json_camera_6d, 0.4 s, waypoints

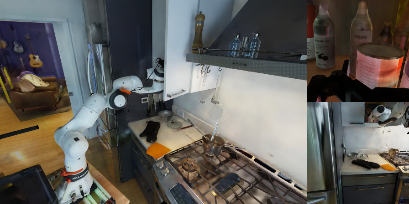R 237 -283 1303, 86 -20 48, 51 29 -81, 88. Camera 867, 0 -93 -38
{"arm": {"position": [0.237, -0.283, 1.303], "rotation": [-0.022, -0.935, -0.353, 0.515, 0.292, -0.806], "gripper": 0.088}}

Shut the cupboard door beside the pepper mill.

{"arm": {"position": [0.102, -0.261, 1.204], "rotation": [0.282, -0.854, -0.437, 0.148, 0.489, -0.860], "gripper": 0.088}}
